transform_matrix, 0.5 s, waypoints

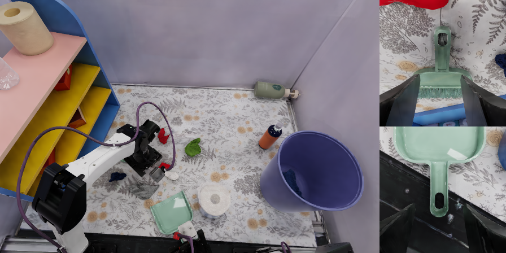R 39 -45 82, 62 34 -71, 48 -88 -1, 62. L 344 159 55, -1 0 -100, -77 64 1, 49. Camera 48 -37 864, 49 0 -87, 2 -100 2
right matrix: 0.629 0.476 0.615 0.039 0.329 -0.880 0.343 -0.045 0.704 -0.014 -0.710 0.082; gripper: 0.062
left matrix: -0.637 -0.771 -0.013 0.344 -0.771 0.637 0.005 0.159 0.005 0.013 -1.000 0.055; gripper: 0.049

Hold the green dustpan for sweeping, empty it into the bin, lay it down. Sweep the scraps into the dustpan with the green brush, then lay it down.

right matrix: 0.627 0.492 0.605 0.044 0.322 -0.870 0.373 -0.031 0.710 -0.039 -0.703 0.059; gripper: 0.060
left matrix: -0.637 -0.771 0.002 0.343 -0.771 0.637 -0.004 0.156 0.002 -0.004 -1.000 0.029
